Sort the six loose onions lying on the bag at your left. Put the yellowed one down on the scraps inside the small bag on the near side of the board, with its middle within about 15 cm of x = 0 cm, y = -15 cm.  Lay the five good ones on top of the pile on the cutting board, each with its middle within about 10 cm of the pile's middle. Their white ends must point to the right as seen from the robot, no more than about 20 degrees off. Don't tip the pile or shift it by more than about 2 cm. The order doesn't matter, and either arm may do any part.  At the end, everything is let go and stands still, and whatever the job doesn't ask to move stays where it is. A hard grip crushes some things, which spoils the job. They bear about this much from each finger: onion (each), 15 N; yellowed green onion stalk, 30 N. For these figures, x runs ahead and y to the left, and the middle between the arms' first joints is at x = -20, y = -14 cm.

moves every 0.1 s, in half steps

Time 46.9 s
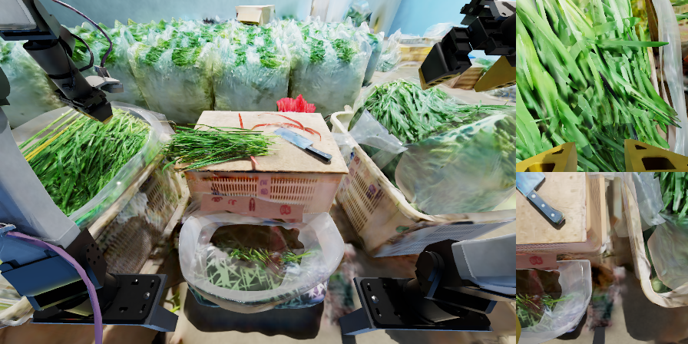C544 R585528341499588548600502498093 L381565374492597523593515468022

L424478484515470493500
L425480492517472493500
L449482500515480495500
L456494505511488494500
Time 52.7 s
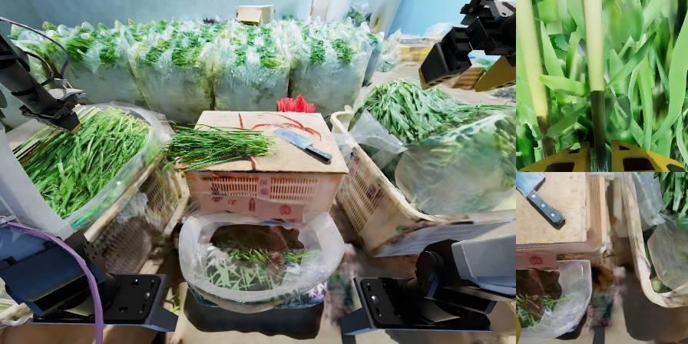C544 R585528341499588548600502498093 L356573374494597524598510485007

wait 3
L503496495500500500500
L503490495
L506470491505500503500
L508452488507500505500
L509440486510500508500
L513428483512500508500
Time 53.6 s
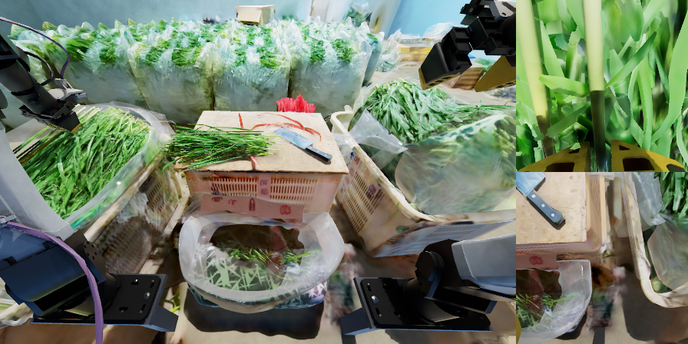C544 R585528341499588548600502498093 L356573374494597524598510485007

L513424483514500509500
L511420484514500509500
L510424488514500509500
L508430490514500509500
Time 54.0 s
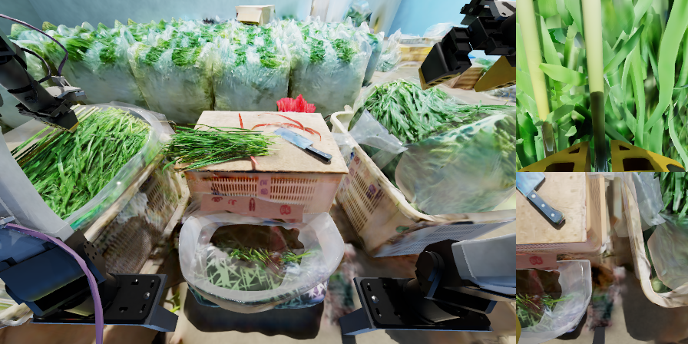C544 R585528341499588548600502498093 L357571373493597524598511485007

L508436490512500508500
L508436490512500508500
L506436491512500508500
L506436491512500508500
L506440491512500508500
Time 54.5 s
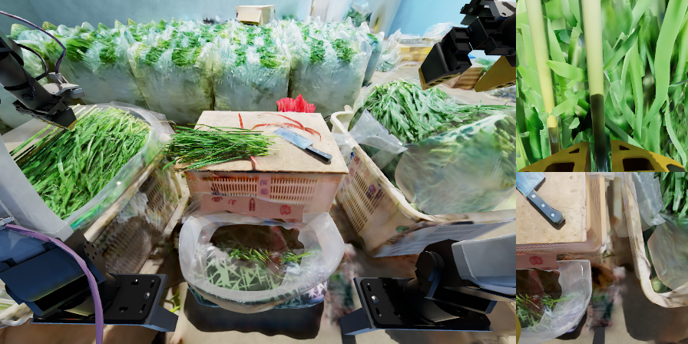C544 R585528341499588548600502498093 L357568373492596526598512485007

L507452493509500506500
L505470495505500503500
L504492497
L502506500
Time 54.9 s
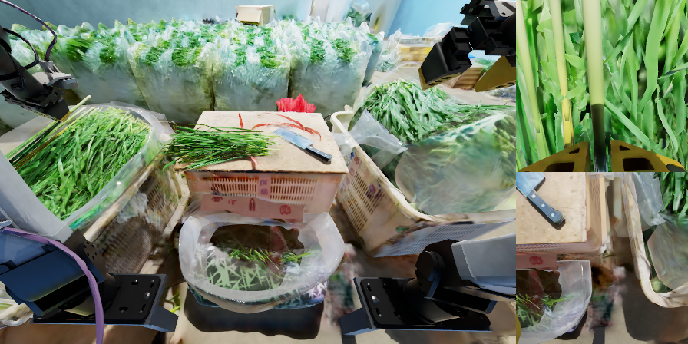C544 R585528341499588548600502498093 L358562372489595530598516486007

L500506500
L500506500
L498506500
L498506502
L498504502
L500504502
L498504502
L498504502
L498504502
L511498504500504500500
L523492504500508500500
L548486505498516500500
L571480507496522501500
L591476509496530503500
L599472505495534505500
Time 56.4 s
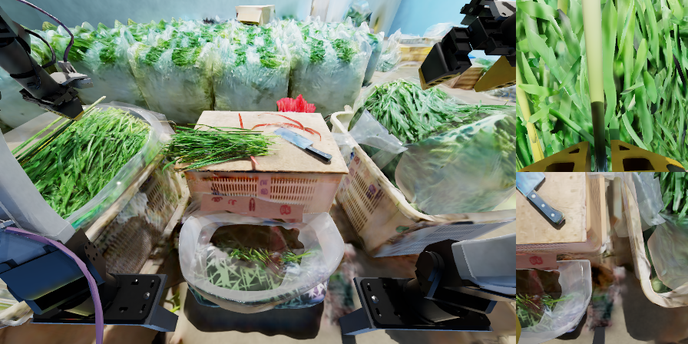C544 R585528341499588548600502498093 L367563375493596528596514476007

L598468499497534507500
L595468498497534507500
L593474496495536507500
L591478498495536507500
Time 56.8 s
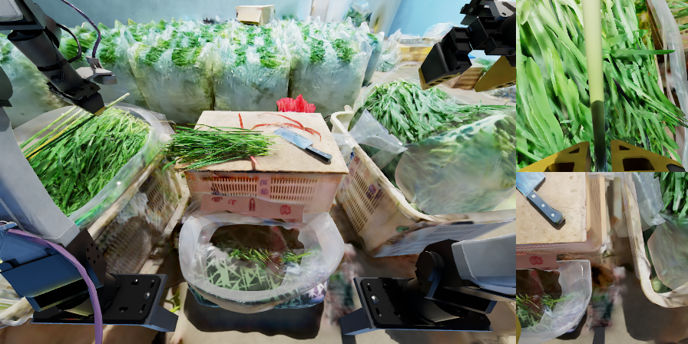C544 R585528341499588548600502498093 L382560378496596527591514460007

L593484498495536507500
L593486498495538507500
L591486498495538507500
L589488499495538507500
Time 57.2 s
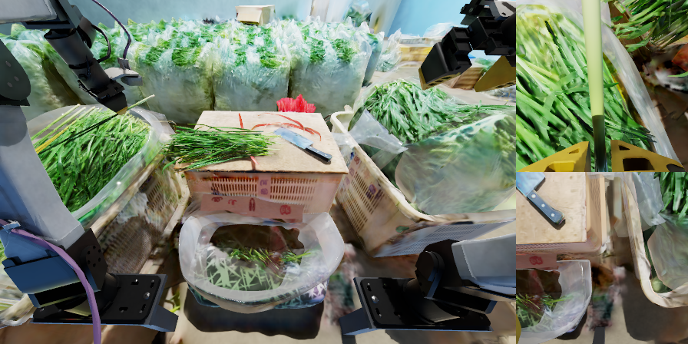C544 R585528341499588548600502498093 L397561381500597524582514444007

L590490501498538509500
L586490503498538509500
L585494508498538509500
L585498510498538509500
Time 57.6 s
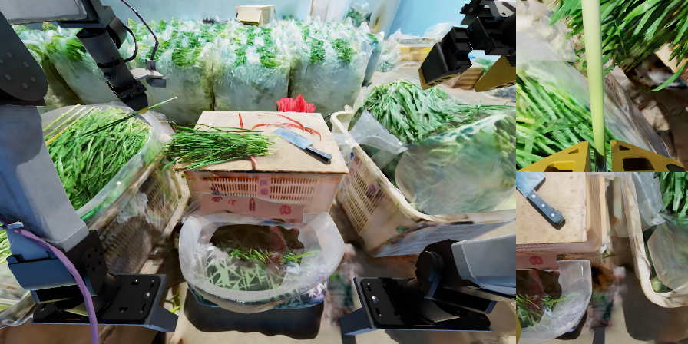C544 R585528341499588548600502498093 L412561383501597523569515430007

L582504512498538509500
L583516516496538509500
L581526517494538509500
L581530517492538510500
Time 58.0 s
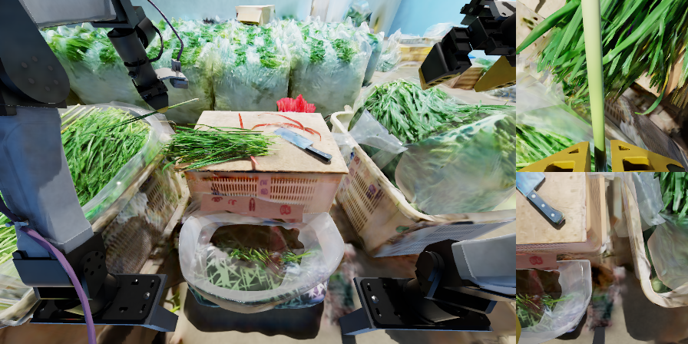C544 R585528341499588548600502498093 L426562386503598522555517418007

L581530517494538509500
L581528517494538509500
L578530515496538509500
L578534515495538507500
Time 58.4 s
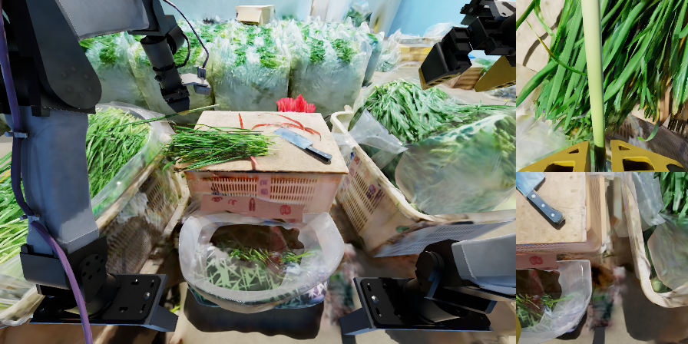C544 R585528341499588548600502498093 L440565389503598520539517410007

L578538515495538507500
L579538517497536505500
L578542515497536505500
L578546513497536505500
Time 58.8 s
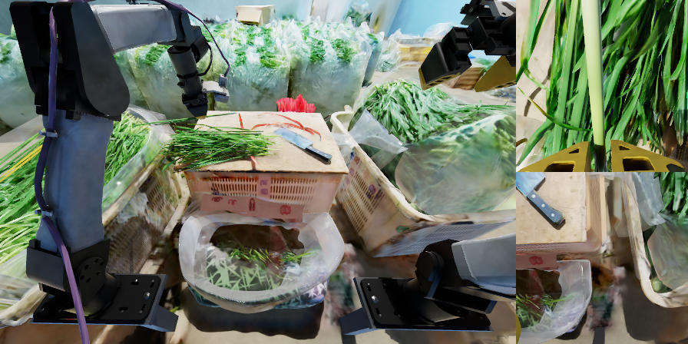C544 R585528341499588548600502498093 L453571392505598519523517404007

L576548516499536504500
L575554518498536502500
L569554517498534502500
L552542516500526500500
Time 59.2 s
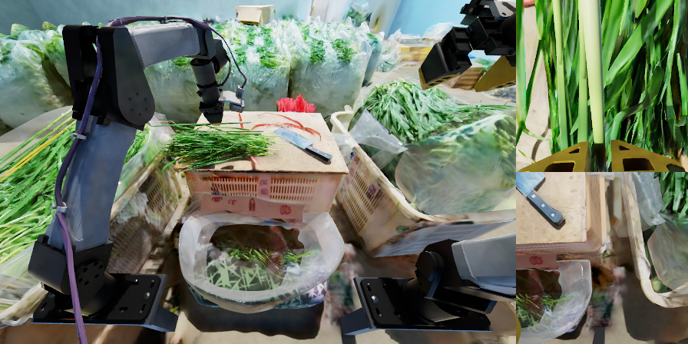C544 R585528341499588548600502498093 L464578394506598516508516402007

L543538512500518500500
L537534511502512498500
L537534513504510497500
L535532512504508497500
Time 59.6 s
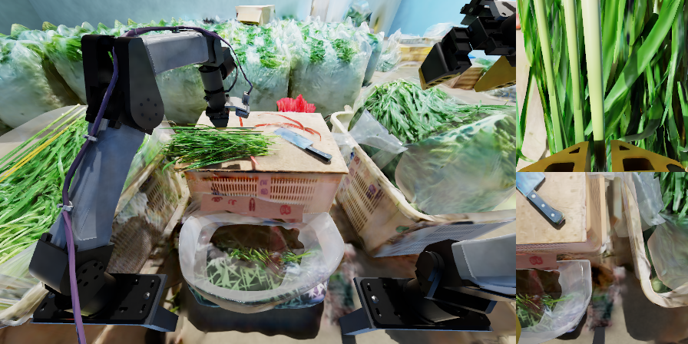C544 R585528341499588548600502498093 L468582395506599515504515401007

L533534512502508498500
L529536511502506498500
L525536511
L525532511
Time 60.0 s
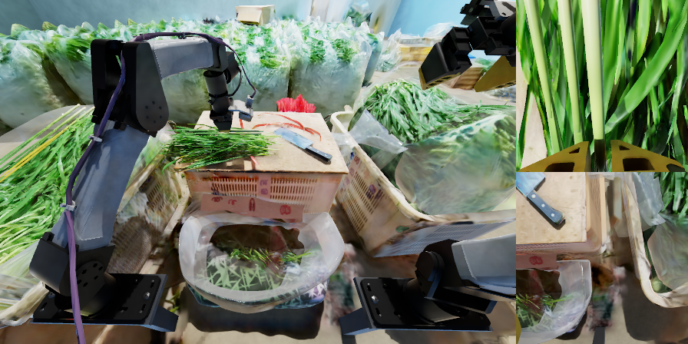C544 R585528341499588548600502498093 L470584395506599515503515401007

L522528510
L522534508
L520540506
L517538505
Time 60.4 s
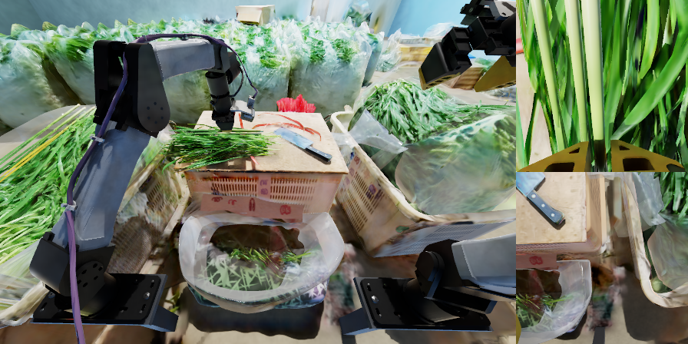C544 R585528341499588548600502498093 L471585396507598517502517401007

L515534501
L514530499
L512530500
L513528502498502500516
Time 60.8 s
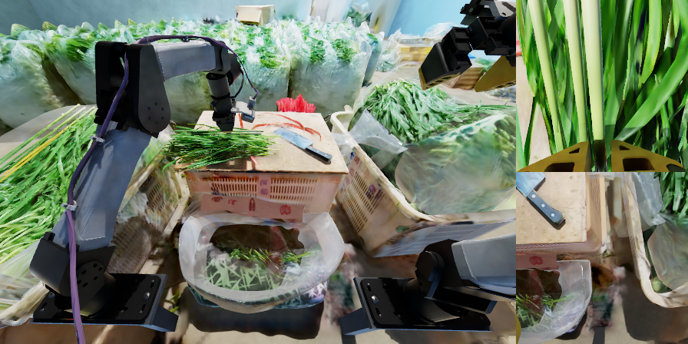C544 R585528341499588548600502498093 L472586396507598517502517401010

L512528500498502500516
L510524500498502500509
L506516501
L502506502
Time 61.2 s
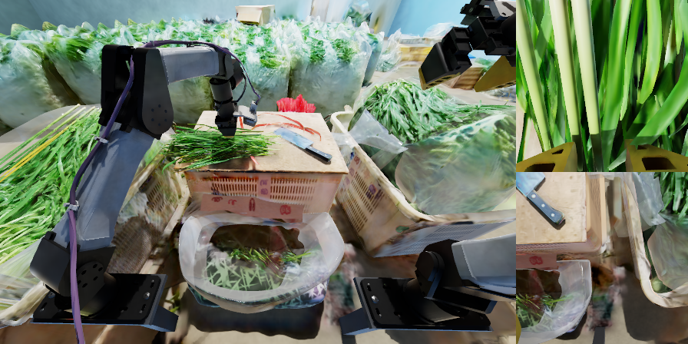C544 R585528341499588548600502498093 L473589396507599516501516401022

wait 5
L491480496
L484460493
L450434485500492498500
L423408480501484494500
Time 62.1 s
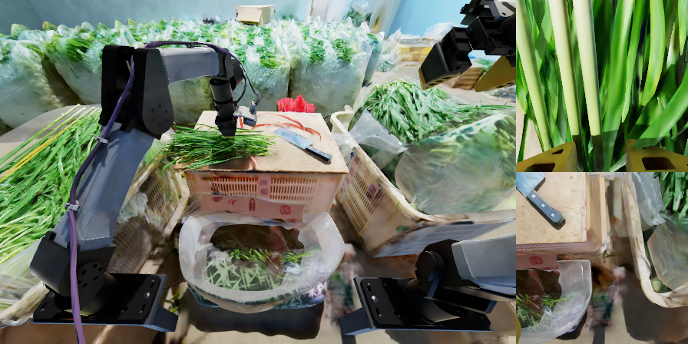C544 R585528341499588548600502498093 L472589396507599515501515401022

L401396473500476492500
L391388472502470489500
L403394472506470489500
L414410468504470487500
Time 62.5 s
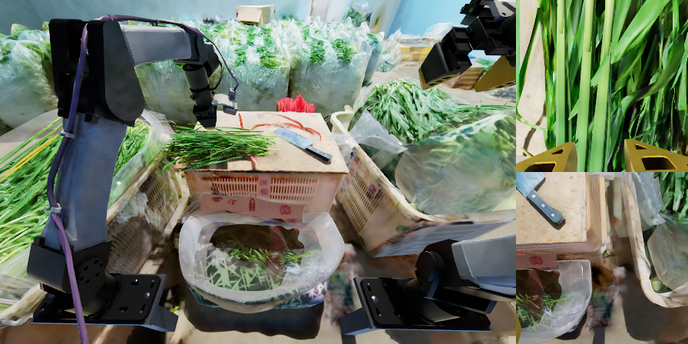C544 R585528341499588548600502498093 L455579394506598517516516403022

L420426465502470487500
L419430471504470487500
L413430474506468487500
L412426478509466486500
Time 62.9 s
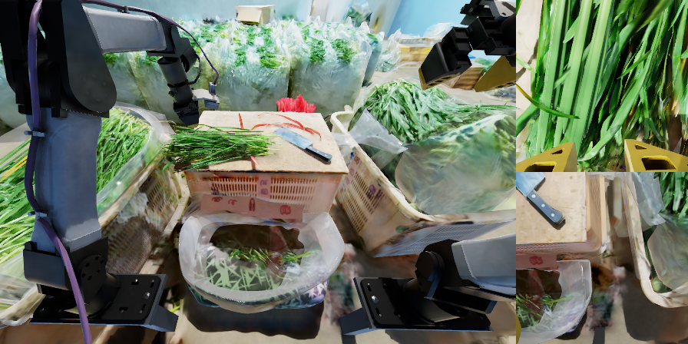C544 R585528341499588548600502498093 L442575391506598516532513406022

L417426480511468486500
L417428480511468486500
L417432480511468486500
L418436479512466487500
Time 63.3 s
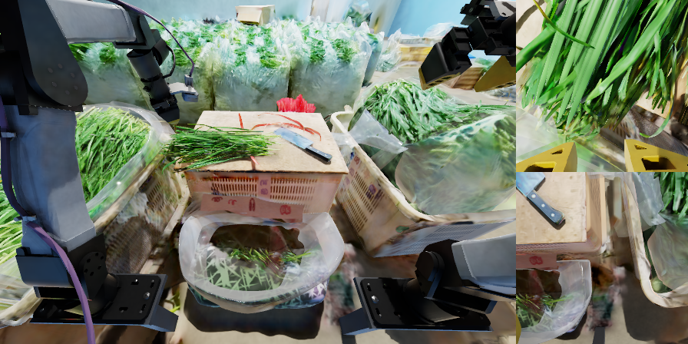C544 R585528341499588548600502498093 L427571388507598518548513413022

L417438480514466487500
L419438481514466487500
L418436486516468489500
L416438486518468488500
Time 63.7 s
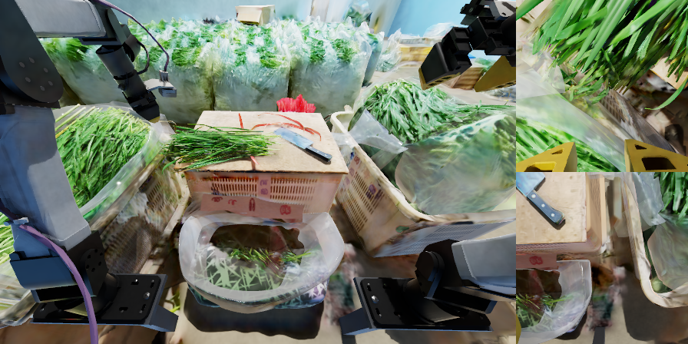C544 R585528341499588548600502498093 L413569386507598520563512423022

L417440484518468490500
L419440483518468490500
L418440488518466490500
L416442490521466492500
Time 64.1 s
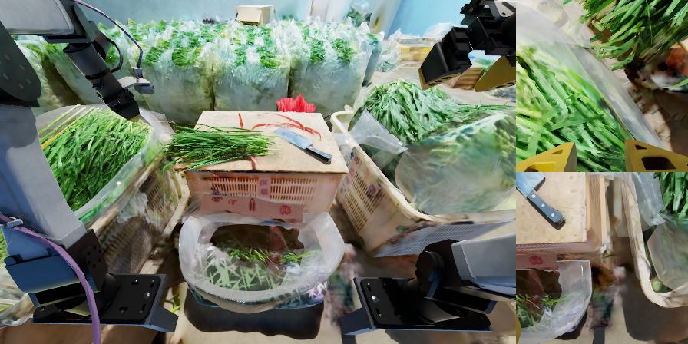C544 R585528341499588548600502498093 L399567383506597523576511436022

L416440490521468492500
L415440492521468494500
L415438494524468495500
L414436498524468495500
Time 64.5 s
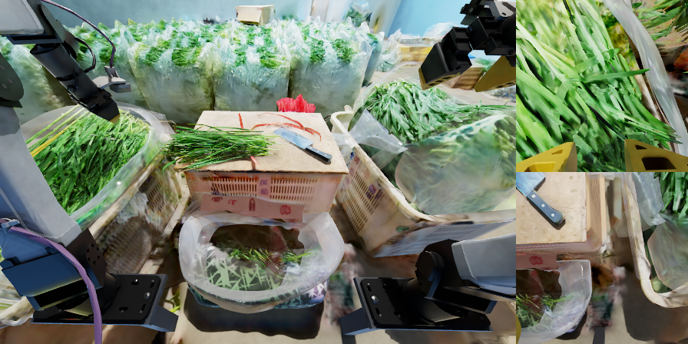C544 R585528341499588548600502498093 L385566380504596526586510451022

L413438501524470497500
L409442504524470497500
L411458501522470496500
L409470502518470497500
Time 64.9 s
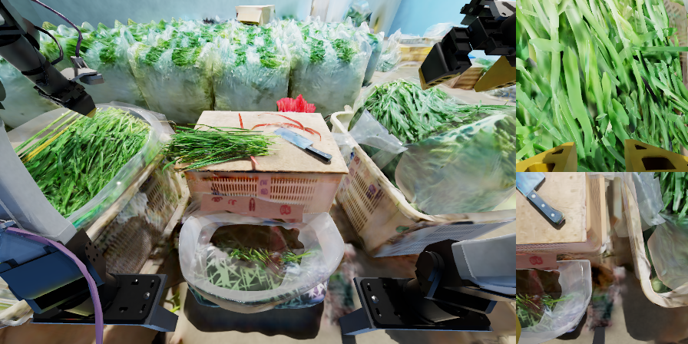C544 R585528341499588548600502498093 L371561378499594534593513466022

L407480504518470497500
L407482506516472497500
L405482506518472497500
L408478508518474499500
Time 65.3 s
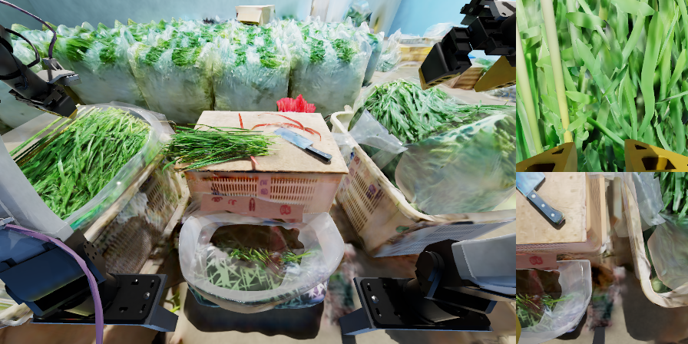C544 R585528341499588548600502498093 L356562377495593536597512481022

L434478507516482499500
L445480509514490499500
L451480510512496500500
L451482510510498500500
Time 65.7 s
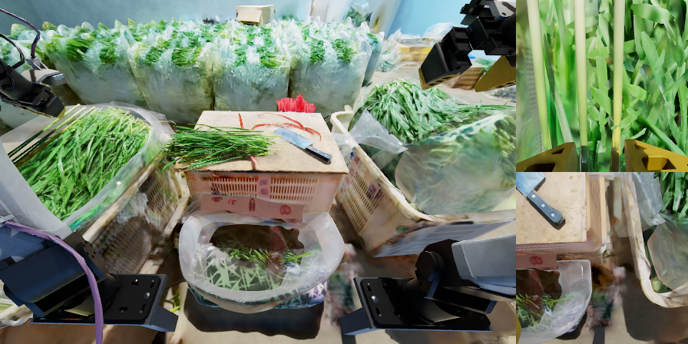C544 R585528341499588548600502498093 L347563379492592539598514488022

L455486501508498498500
L476488490
L484488491
L488488492501504496500
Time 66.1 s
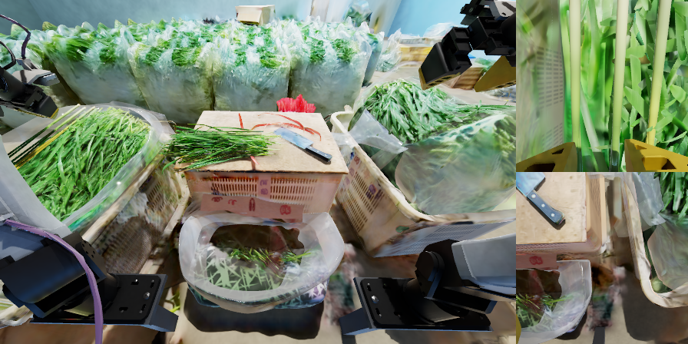C544 R585528341499588548600502498093 L342563379491591540599514491022

L485488495504506497500
L484492489501506496500
L485494487501504496500
L484492489
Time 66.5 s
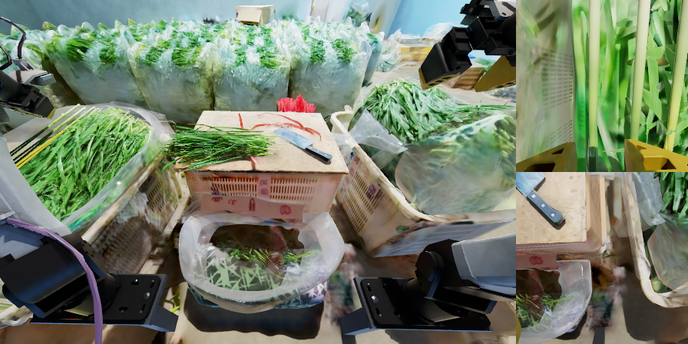C544 R585528341499588548600502498093 L339563380491591541599514491022

L489492488
L496488491502506498500
L498488490502506498500
L500486492502506498500
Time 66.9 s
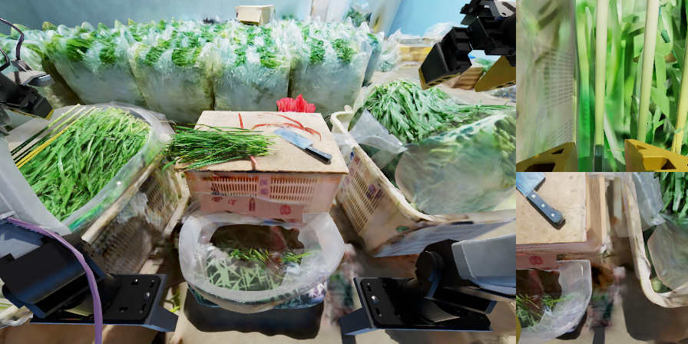C544 R585528341499588548600502498093 L338564379491591540599514491022

L500488492
L500488492
L500490490
L501494494
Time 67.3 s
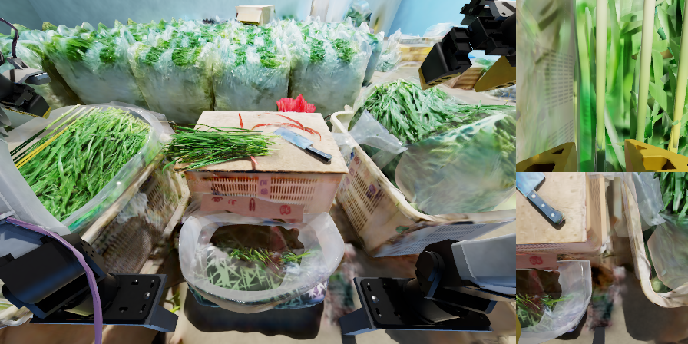C544 R585528341499588548600502498093 L337562378492591541599513490022

hold
hold
hold
hold
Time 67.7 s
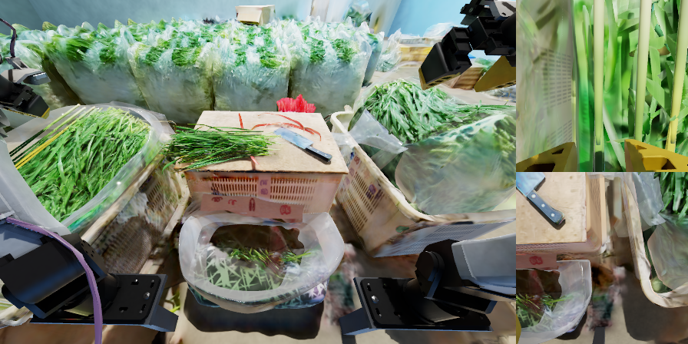C544 R585528341499588548600502498093 L338562378493591541599512489022

hold
L496514501498502500500
L494526501498504498500
L492536500495504497500
L492532500
L492530500
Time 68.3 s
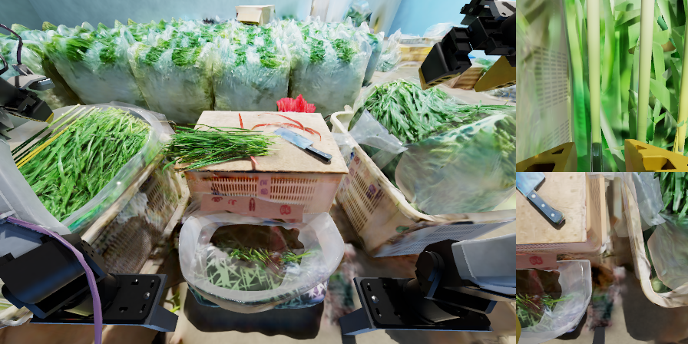C544 R585528341499588548600502498093 L337567378496592539599510487022

L492520502498502498500
L492518502
L493518503
L494520499
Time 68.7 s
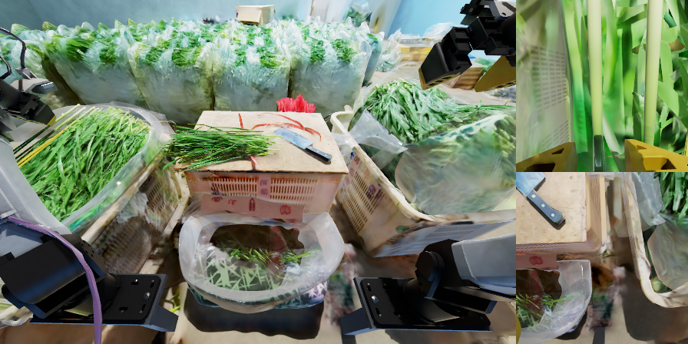C544 R585528341499588548600502498093 L337569379497592538598510486022

L494522501498498498500
L492520502
L491514504
L491508504
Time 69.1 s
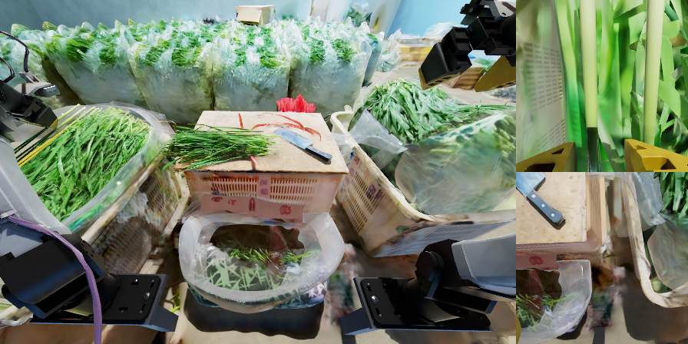C544 R585528341499588548600502498093 L337571378498593537599508485022

L491506504
L491506504
L491506504
L491506504
L490506502
L493506503
L492506502
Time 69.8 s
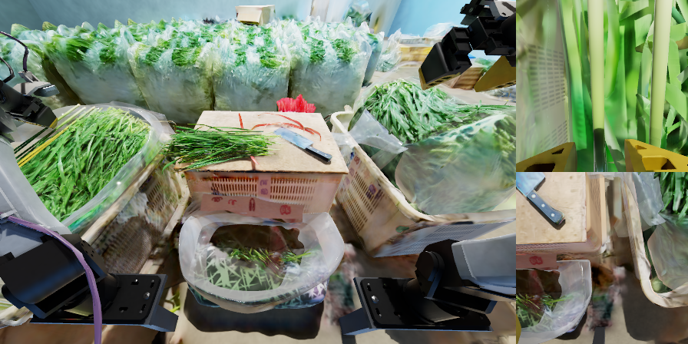C544 R585528341499588548600502498093 L336571379497592538599509486022

L498506498
L500506498
L500506498
L500506498
L500506498
L500506498
L500506498
L500506498
L500506498
L500506498
L500504498498500498485
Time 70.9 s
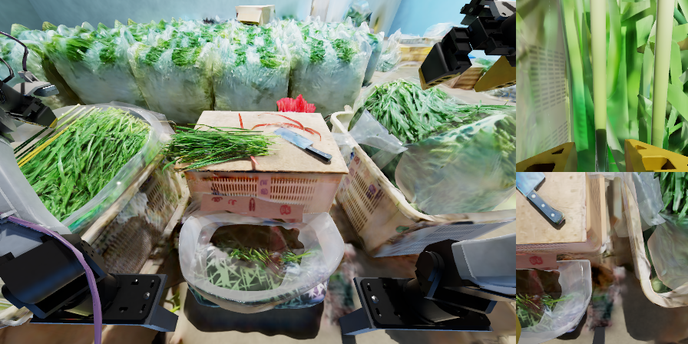C544 R585528341499588548600502498093 L336571379497592539599509486018

L500502498498500500485
L503502495498500498494
L505502495
L506502497
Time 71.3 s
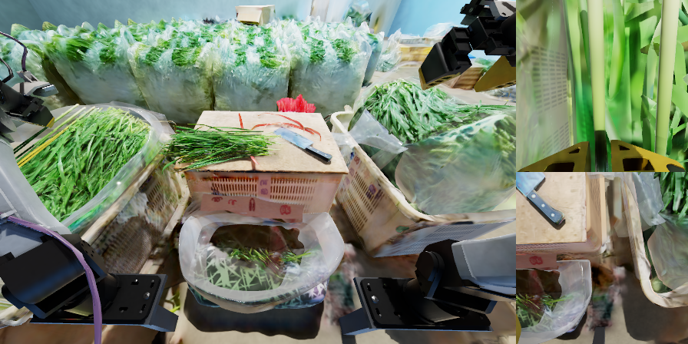C544 R585528341499588548600502498093 L336571379497592539599510486007

L503502495
L505496495
L507490495498500500500
L508472490500500502500
L512454487503500506500
L513440485505500507500
L515430483507500507500
L513426485508500509500
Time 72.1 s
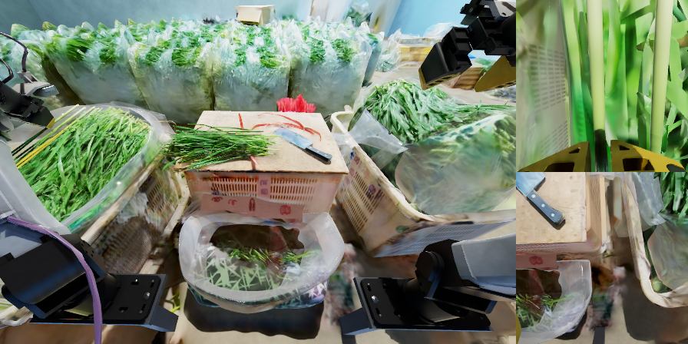C544 R585528341499588548600502498093 L336571378497592539599509486007

L511422486508500509500
L512422487508500511500
L510420488508500511500
L510422488508500511500
L508422488510500510500
L508422488508500511500
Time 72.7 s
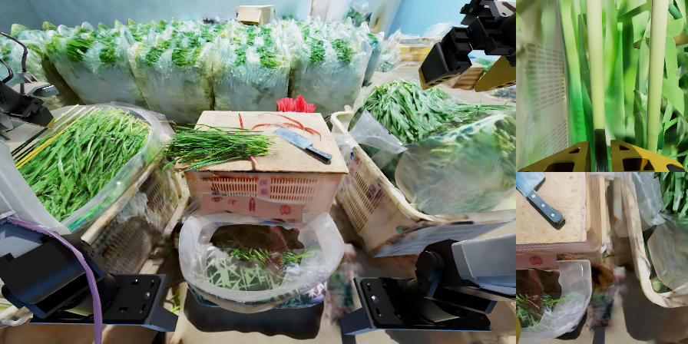C544 R585528341499588548600502498093 L337570378497592539599509486007

L508422490508500511500
L508428490508500509500
L507440493507500507500
L507462493
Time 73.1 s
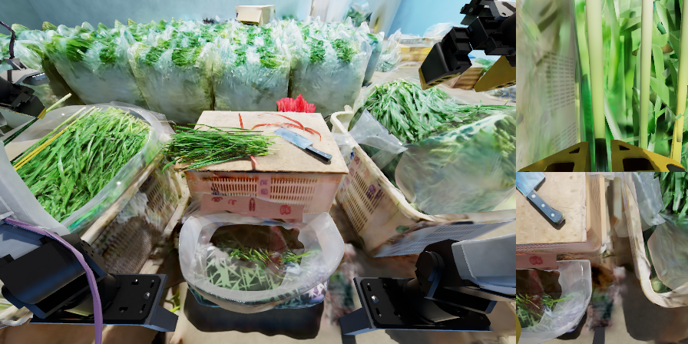C544 R585528341499588548600502498093 L337561378493590543598514486007

L503488495
L502506498
L500514500
L498514500
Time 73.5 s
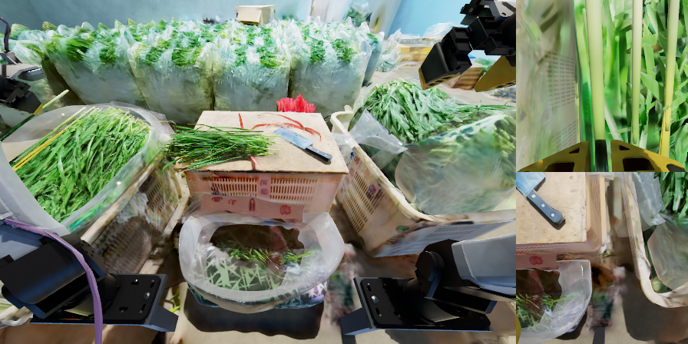C544 R585528341499588548600502498093 L338559377493590543598514486007

L496514503
L496514503
L496514503
L498512502
L499512504
L498512502
L498512502
L511506504498504500500
L525502503498506500500
L550496505496514501500
L569480507498520502500
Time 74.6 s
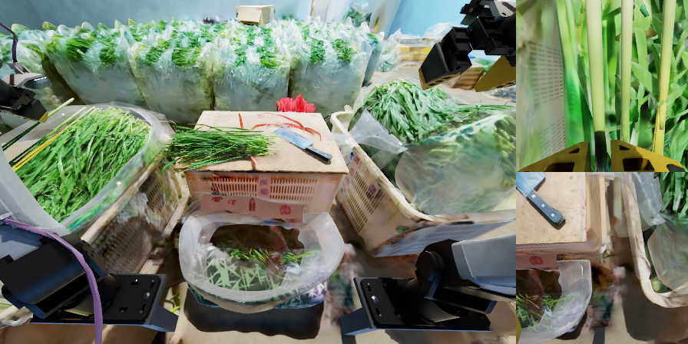C544 R585528341499588548600502498093 L340565375498593538599508485007

L586448514504526509500
L602428519509532515500
L603428518509532515500
L599442517509532515500
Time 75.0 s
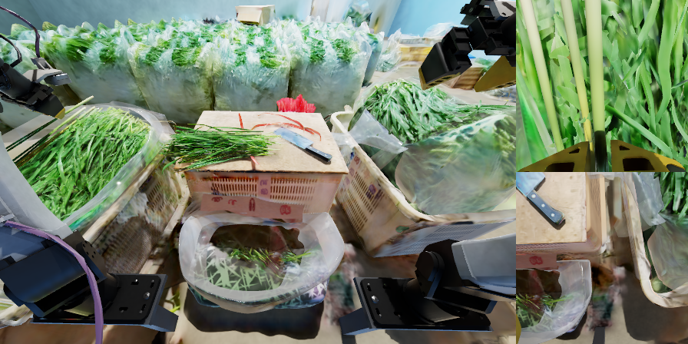C544 R585528341499588548600502498093 L355561376503593536596508472007

L595458518507532513500
L594470514504532511500
L595470516505532513500
L594468514505534513500
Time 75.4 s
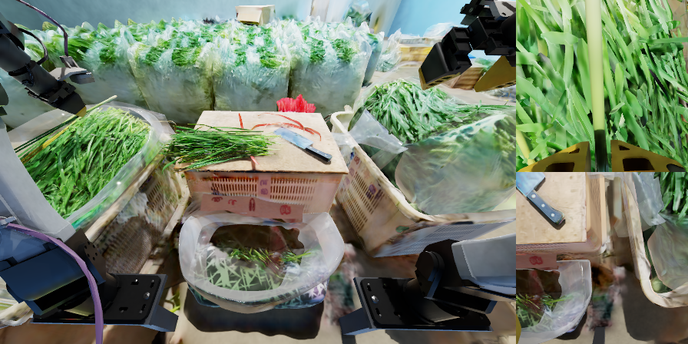C544 R585528341499588548600502498093 L370561379508594534590508458007

L592466513507532515500
L592468513507534515500
L593474508507532513500
L592474511507532513500
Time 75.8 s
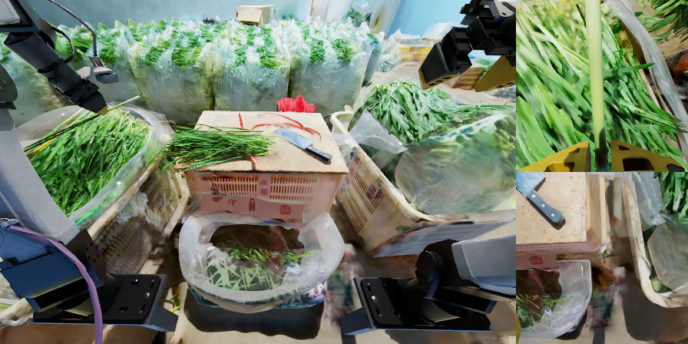C544 R585528341499588548600502498093 L385561381511594531582509444007

L594478510507534513500
L592478511507534513500
L591480509507534513500
L591482507507534513500
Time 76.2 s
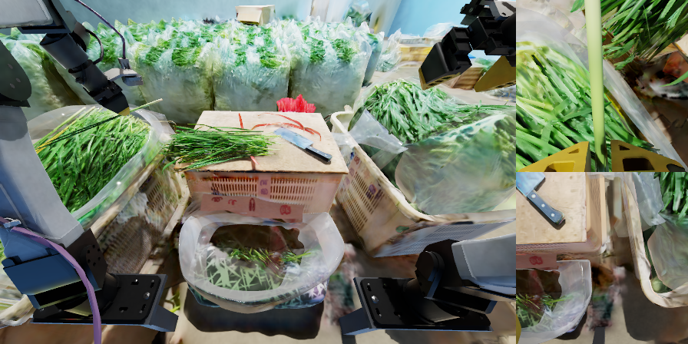C544 R585528341499588548600502498093 L399562383514595527572509431007

L591484507509534513500
L591484507509532513500
L591486509508532511500
L589488509508532511500
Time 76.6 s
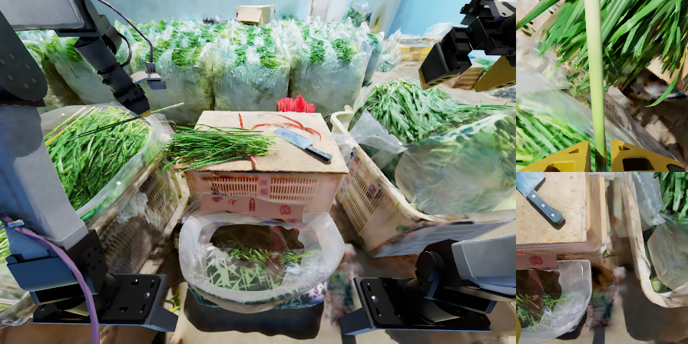C544 R585528341499588548600502498093 L414564385516596524559510420007

L589492509508532511500
L587498509508532511500
L589506509506534511500
L588512511506532509500
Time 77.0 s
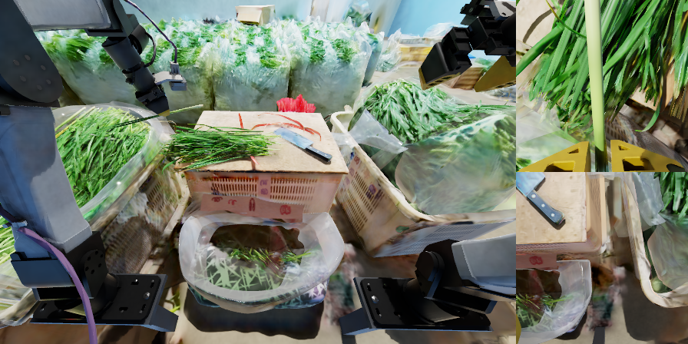C544 R585528341499588548600502498093 L428564386517596523546513412007

L586520514503532507500
L587530516503532507500
L585534520503532507500
L588532522505532505500
